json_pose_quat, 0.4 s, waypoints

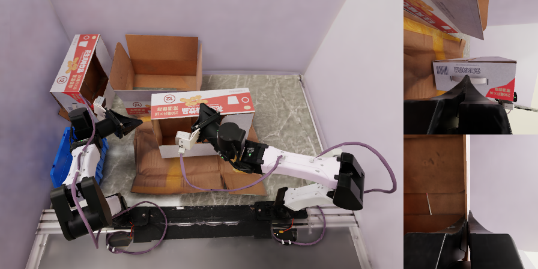R 268 4 328, 81 59 -6, 6 2 100, 3. L 297 232 214, 65 -73 -22, 3 -26 97, 0. Camera -191 45 943, 50 -6 -86, -5 -100 4
{"right": {"position": [0.268, 0.004, 0.328], "rotation": [0.305, 0.338, 0.645, 0.614], "gripper": 0.003}, "left": {"position": [0.297, 0.232, 0.214], "rotation": [0.566, 0.747, 0.225, 0.266], "gripper": 0.000}}

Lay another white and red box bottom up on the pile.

{"right": {"position": [0.270, 0.002, 0.325], "rotation": [0.306, 0.343, 0.647, 0.609], "gripper": 0.048}}
